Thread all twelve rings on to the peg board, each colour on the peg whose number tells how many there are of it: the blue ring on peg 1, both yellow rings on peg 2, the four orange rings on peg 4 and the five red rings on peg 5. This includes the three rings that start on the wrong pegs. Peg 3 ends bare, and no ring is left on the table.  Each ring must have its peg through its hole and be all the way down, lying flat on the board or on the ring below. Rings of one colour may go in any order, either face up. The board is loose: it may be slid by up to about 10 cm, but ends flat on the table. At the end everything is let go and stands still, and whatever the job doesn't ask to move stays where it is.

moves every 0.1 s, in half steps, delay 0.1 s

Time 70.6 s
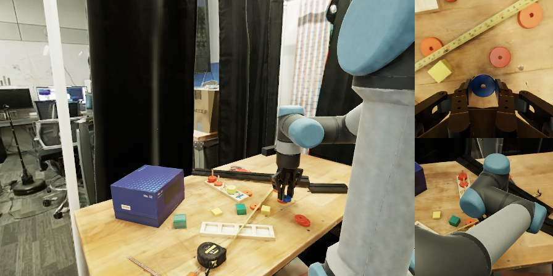C515 R566603426500600500588500548033

hold
hold
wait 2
R485500511504500502490
R448504537514500505490
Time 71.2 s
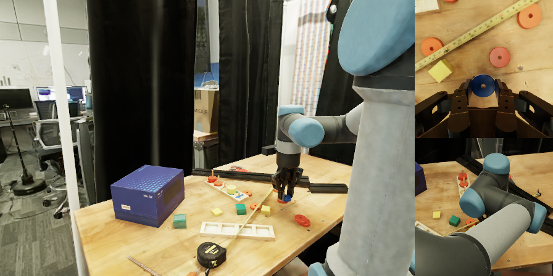C515 R566602426500600500588500548033

R396506569527500511490
R352508580537500518490
R330504573537500522490
R341502552531498522490
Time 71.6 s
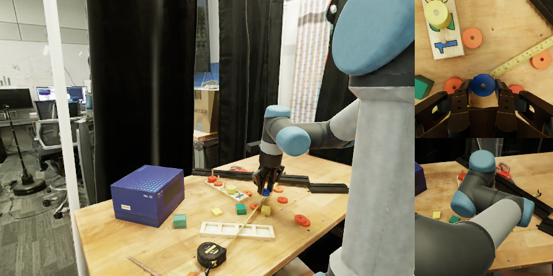C515 R547602437493598519588498548033

R386504528519498517490
R445506509508498508490
R484508501
R498510500
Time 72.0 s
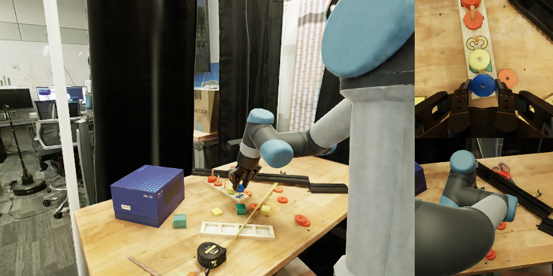C515 R529601443484594531588500548033

R498510500
R498510500
R498506500
R498504500
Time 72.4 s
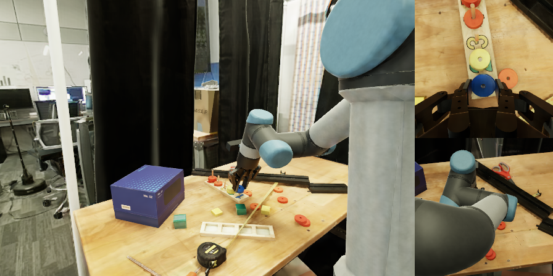C515 R529602443484594530588500548033

hold
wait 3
R500508500
R500514498
R500518498
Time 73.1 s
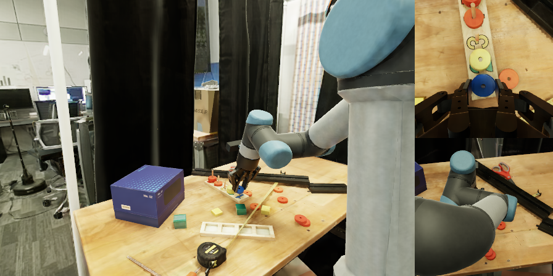C515 R528603443484594530587500548033

R500512498
R502508498
R502504496
R502504496
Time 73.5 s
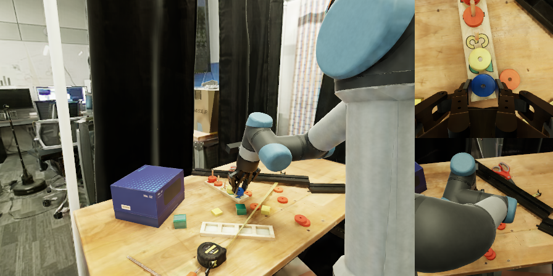C515 R528604443484594530587500549033

R500504496
R500506496
R500506498
R502504498
R502504498
R502504498
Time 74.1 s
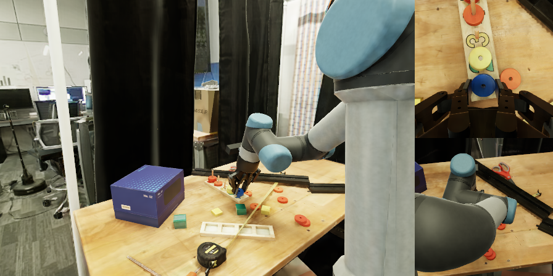C515 R528605443484594530587500549033

R500506500
R500506500
R500506500
R500504500
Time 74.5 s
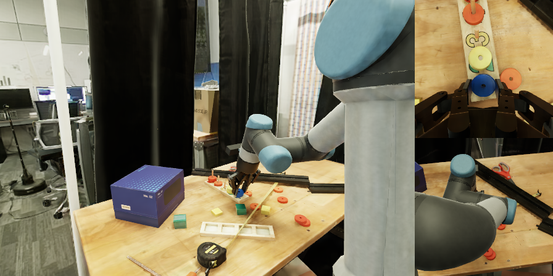C515 R528606443484594530587500549033

R500504502488500493490
R500506502479500489490
R498504504471500484490
R498504504469500482490
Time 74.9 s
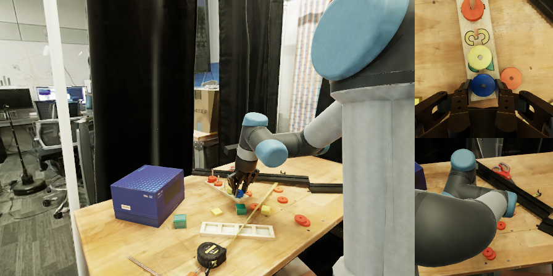C515 R528607443488597521587500549033

R498502504467500480490
R498502504467500480490
R500504502481500489490
R500504502492500496490
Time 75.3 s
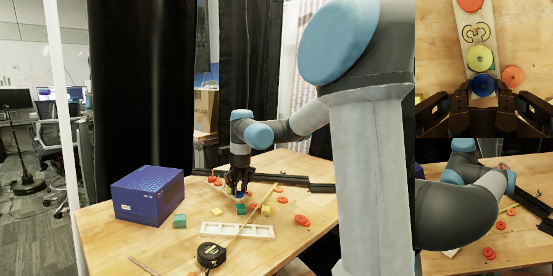C515 R528607443499600501587500549033

R500502500500500500518
R500498502500500500518
R500496502500500500518
R500496502502500500508
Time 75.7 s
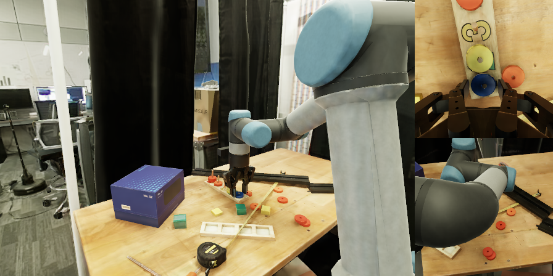C515 R528608443500600499587500549047

R500488502
R500482502
R500474500
R500478500
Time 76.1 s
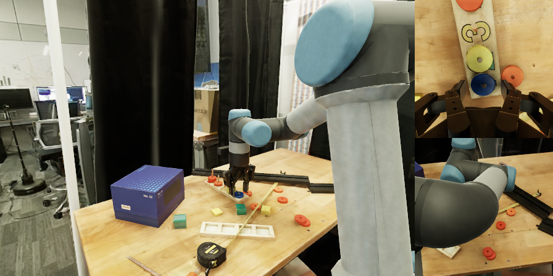C515 R528607443500600499587500549051

R500482502
R500488502
R500488502
R500488502
R500488502
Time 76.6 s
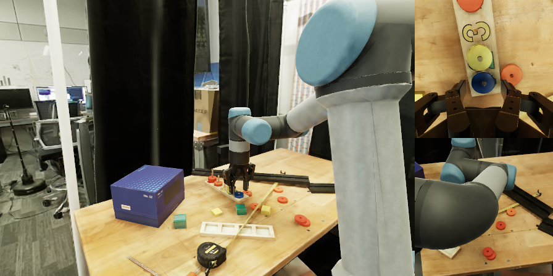C515 R528605443500600499587500549051

R500492502
R500496500
hold
hold
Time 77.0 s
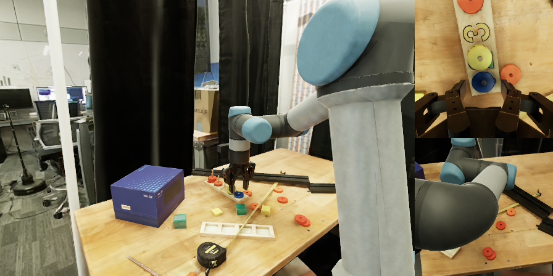C515 R528604443500600500587500549051

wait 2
R518498501
R568498500500494500500
R628498495500488500500
R669502483498482500500
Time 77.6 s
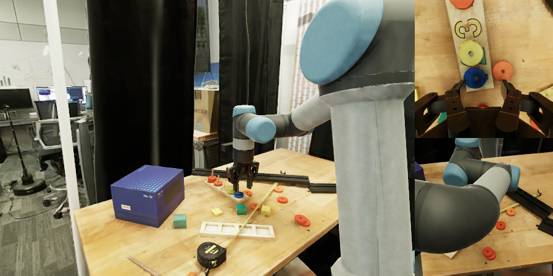C515 R535604443500600500586500550051

R674504473498482500500
R650506466500482500500
R602506471500488500500
R547504484
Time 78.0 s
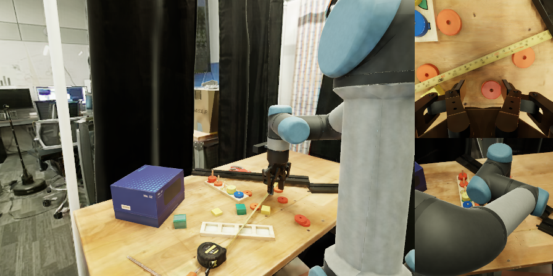C515 R564604439500600500580500560051

R512502495
hold
hold
R500504498
R500504498
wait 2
R500514498
R500524498
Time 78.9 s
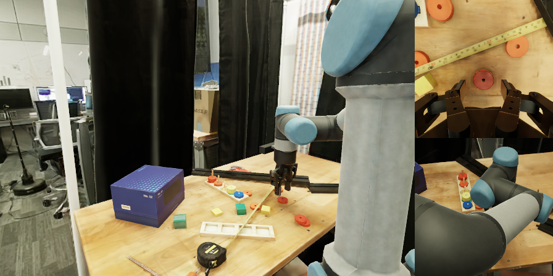C515 R568604438500600500579500561051

R500532500
R500532500
R500530500
R500524500
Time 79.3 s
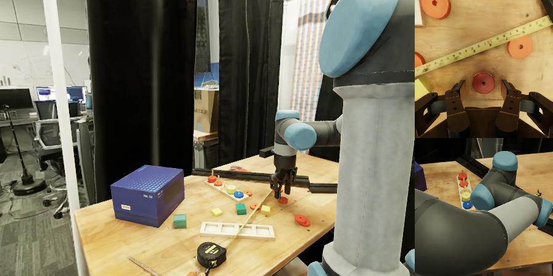C515 R568608438500600500579500561051

R500516500
R500512500
R500510498
R500510498
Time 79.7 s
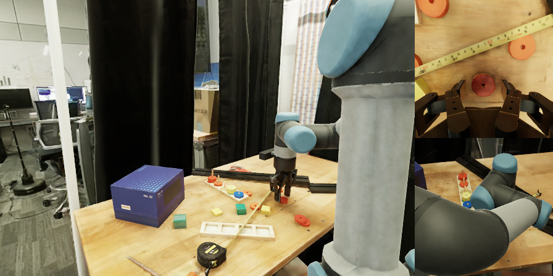C515 R568610438500600500579500561051

R500510498
R500508500
R500504500500500500466
R500500500500500500466
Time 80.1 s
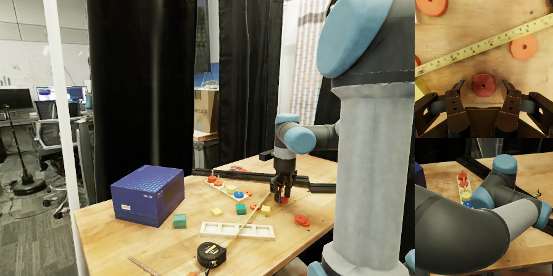C515 R568611438500600500579500561050

R500500500500500500469
R500498500500500500484
R500486500500500500484
R500474500500500500484
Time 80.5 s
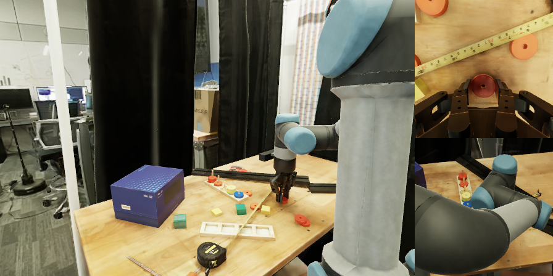C515 R568611437500600500579500561033

R500456502
R502446504
R502456504
R500474504
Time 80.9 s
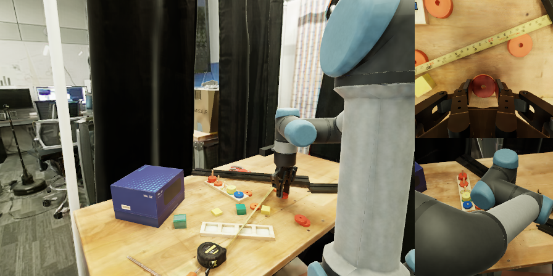C515 R568605437500600499579501561033

R500488504
R500490504
R500490502
R500490502
R500494502
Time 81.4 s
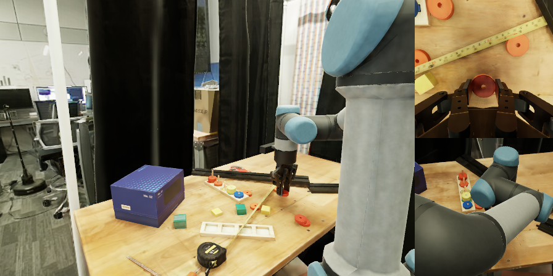C515 R568604437500600499579500561033

R500496502
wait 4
R479494525504500502490
R422478582514500505490
R336462647523500511490
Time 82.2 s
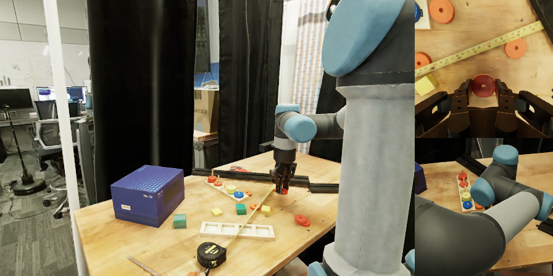C515 R565602440500600502579499561033

R256456679529500518490
R322478615519500515490
R309484592517500517490
R304488574515500519490
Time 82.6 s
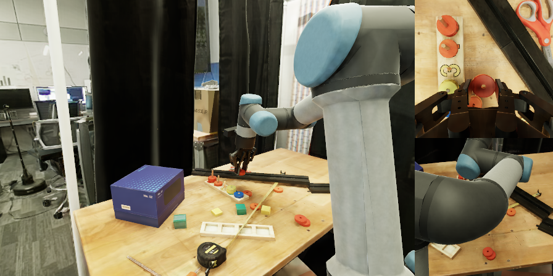C515 R531594466491598517580497560033

R294488571513498519490
R403504525504498508490
R476512505
R500514500
